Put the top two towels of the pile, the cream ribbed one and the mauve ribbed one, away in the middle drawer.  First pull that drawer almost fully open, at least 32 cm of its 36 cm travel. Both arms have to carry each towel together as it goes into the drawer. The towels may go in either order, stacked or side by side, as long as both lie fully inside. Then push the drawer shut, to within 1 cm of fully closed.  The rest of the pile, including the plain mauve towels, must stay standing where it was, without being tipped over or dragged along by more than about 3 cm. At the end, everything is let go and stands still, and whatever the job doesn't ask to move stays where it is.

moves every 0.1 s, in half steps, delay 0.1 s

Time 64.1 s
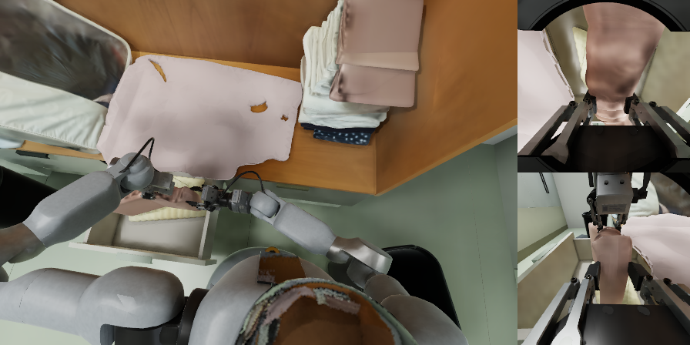C573 R434736307404525515515499599044e580696247 L406742311483598505487502401035e373625243

R500528500 L498522504500500502490
R500524500500500502490 L498518504e502524500
R500520500e499494514 L498514504e502522498
R498518498e501494518 L498512502
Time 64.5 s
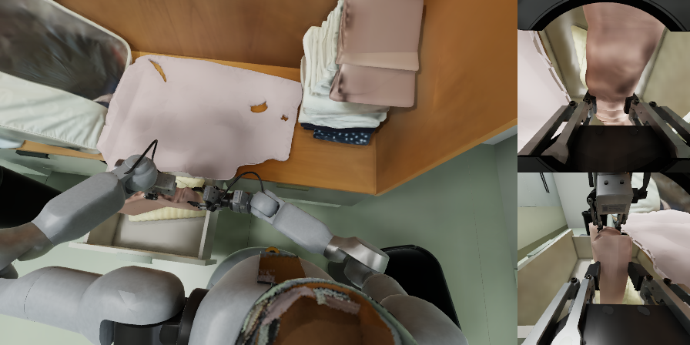C573 R434741308404524515515499599044e578696247 L406746312483598505487502401035e374629244

R500516500 L498510504
R500516500 L500510504
R500516500 L500510504
R500514498 L500508502
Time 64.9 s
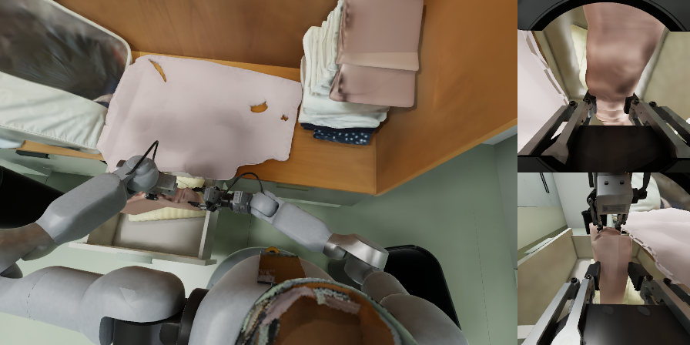C573 R434743308404523515515499599044e578695250 L406749312482598505487502401035e374631244

R500508498
R500506498e503496510
R500504498e502496508
R502504496
